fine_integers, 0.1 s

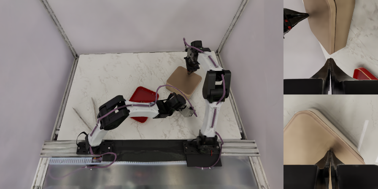R 486 -290 84, 40 5 -92, 13 -99 1, 0. L 292 -173 112, 69 -50 -53, -41 32 -85, 0. Camera -190 -5 945, 50 4 -86, 0 -100 -4
48636,-29019,8389,-30477,-2049,-6413,0,29214,-17272,11207,-10745,21550,-11896,0

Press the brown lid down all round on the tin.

48189,-25284,11986,-30375,-1436,-7025,0,29220,-17262,11212,-10746,21546,-11894,0
